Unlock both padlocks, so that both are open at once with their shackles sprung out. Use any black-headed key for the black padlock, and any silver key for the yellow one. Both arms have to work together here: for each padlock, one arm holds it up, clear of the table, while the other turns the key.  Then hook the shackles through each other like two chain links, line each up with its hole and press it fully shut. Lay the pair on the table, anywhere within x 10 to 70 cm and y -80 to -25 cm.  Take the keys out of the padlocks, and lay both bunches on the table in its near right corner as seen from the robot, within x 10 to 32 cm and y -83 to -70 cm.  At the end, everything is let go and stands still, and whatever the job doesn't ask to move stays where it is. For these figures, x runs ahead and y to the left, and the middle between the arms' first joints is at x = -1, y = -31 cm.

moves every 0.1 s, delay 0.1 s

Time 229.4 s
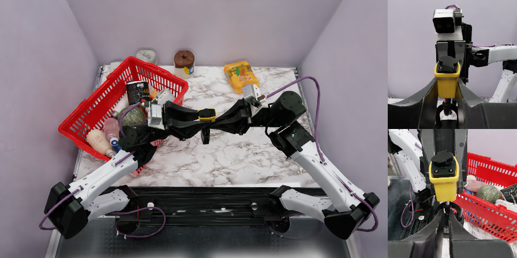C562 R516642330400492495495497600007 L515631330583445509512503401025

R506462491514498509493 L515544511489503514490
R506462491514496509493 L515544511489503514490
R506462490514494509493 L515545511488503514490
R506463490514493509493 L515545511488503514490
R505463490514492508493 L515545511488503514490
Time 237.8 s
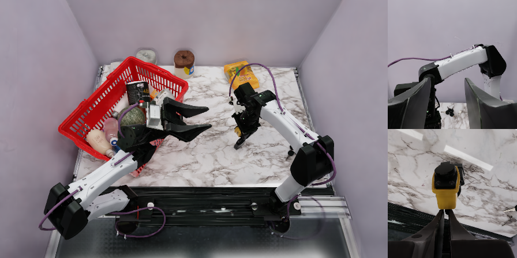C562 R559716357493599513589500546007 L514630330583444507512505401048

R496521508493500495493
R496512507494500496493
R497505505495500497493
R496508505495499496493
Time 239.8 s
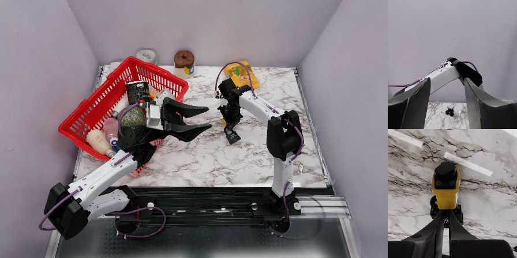C562 R548735378493599513589500546007 L514630330583444507512505401048

R508503483492499495493
R508503483492499495493
R508503483492499495493
R508503483492499495493
R508502483493499495493
R507502485493499496493
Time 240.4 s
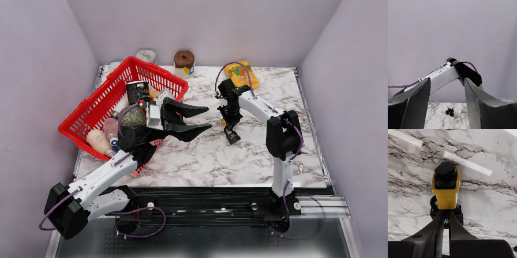C562 R548735378494599512589500546007 L514630330583444507512505401048

R506501487494500497493
R505501491496500498493
R503500495
R502500498
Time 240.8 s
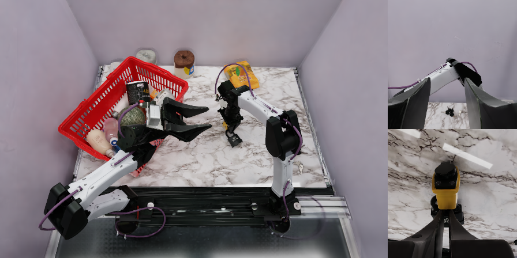C562 R550735375497600507589499546007 L514630330583444507512505401048

hold
hold
hold
R500500500500500500525
R500500500500500500525
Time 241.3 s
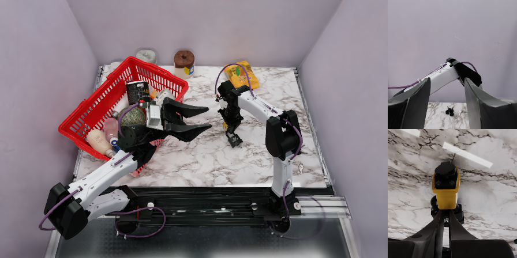C562 R550735374497600506589499546009 L514630330583444507512505401048

R500500500500500500522
hold
hold
hold
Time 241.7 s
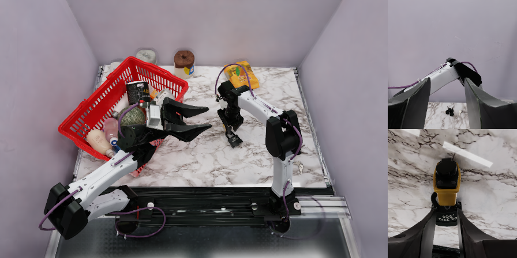C562 R550735374497600506589499546031 L514630330583444507512505401048

hold
R500485501
R500469501
R503451498
R506440495
R515434484
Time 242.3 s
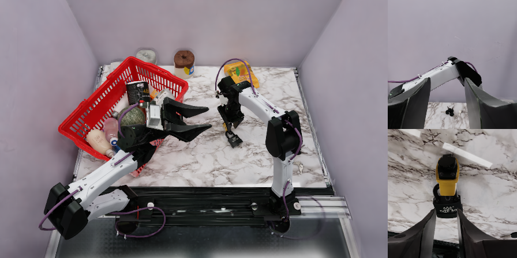C562 R549728375497600507589499546031 L514630330583444507512505401048

R522427476
R519444478
R516464483
R511486489
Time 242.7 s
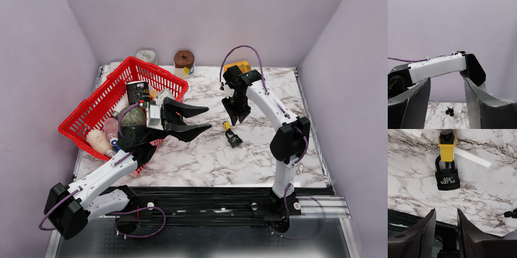C562 R553708371496600509589499546031 L514630330583444507512505401048

R507497493
R505499497
R504499498
R503499499
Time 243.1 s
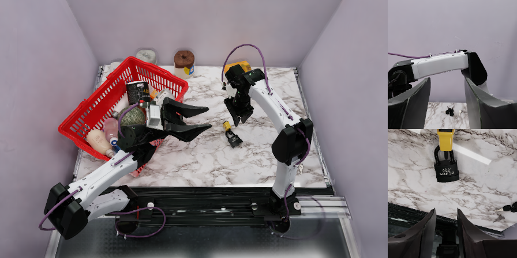C562 R554708370497600507588499547031 L514630330583444507512505401048

R502499500
hold
hold
hold
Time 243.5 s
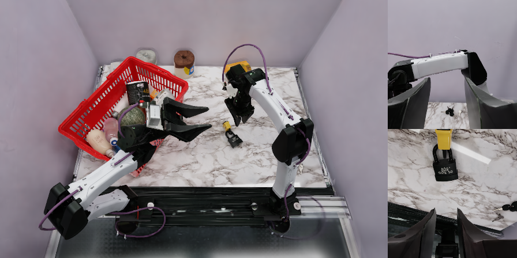C562 R554708370497600506588499547031 L514630330583444507512505401048

hold
hold
hold
hold
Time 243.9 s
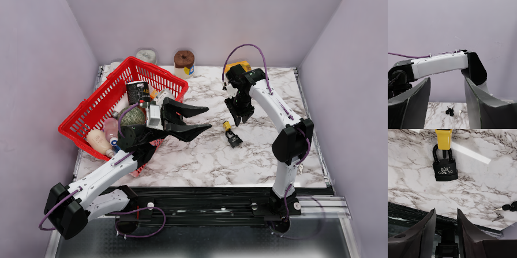C562 R554708370497600506588499547031 L514630330583444507512505401048

hold
hold
hold
hold
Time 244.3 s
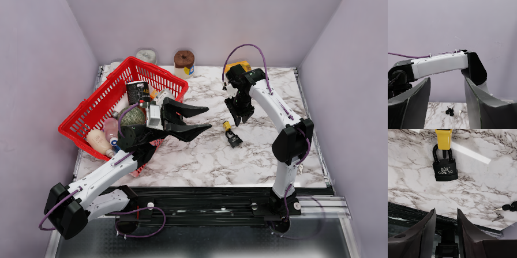C562 R554708370497600506588499547031 L514630330583444507512505401048

hold
hold
hold
hold
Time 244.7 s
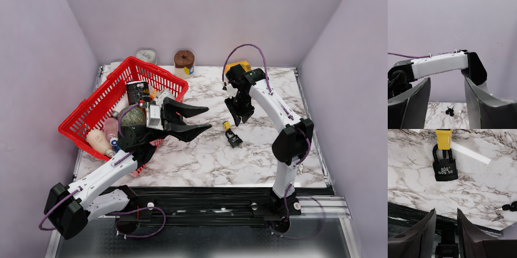C562 R554708370497600506588499547031 L514630330583444507512505401048

done
